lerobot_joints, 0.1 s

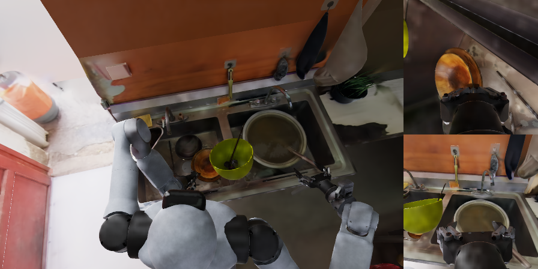R joints -131 51 109 121 50 -35 -54, 297 -462 416, 77 28 -58, 35 -94 2, 90. L joints 154 82 -51 -113 -47 33 -44, 338 -11 72, 46 -42 -78, -59 51 -63, 3. Camera -19 -43 1409, 41 2 -91, 3 -100 -1
{"right_j1.pos": -130.9, "right_j2.pos": 50.7, "right_j3.pos": 109.0, "right_j4.pos": 121.3, "right_j5.pos": 50.4, "right_j6.pos": -34.6, "right_j7.pos": -53.9, "right_grip.pos": 100, "left_j1.pos": 153.8, "left_j2.pos": 82.3, "left_j3.pos": -51.2, "left_j4.pos": -113.2, "left_j5.pos": -46.9, "left_j6.pos": 33.1, "left_j7.pos": -44.2, "left_grip.pos": 3}

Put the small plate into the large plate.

{"right_j1.pos": -130.9, "right_j2.pos": 50.7, "right_j3.pos": 109.0, "right_j4.pos": 121.3, "right_j5.pos": 50.4, "right_j6.pos": -34.6, "right_j7.pos": -53.9, "right_grip.pos": 100, "left_j1.pos": 153.8, "left_j2.pos": 82.3, "left_j3.pos": -51.2, "left_j4.pos": -113.2, "left_j5.pos": -46.9, "left_j6.pos": 33.1, "left_j7.pos": -44.2, "left_grip.pos": 0}
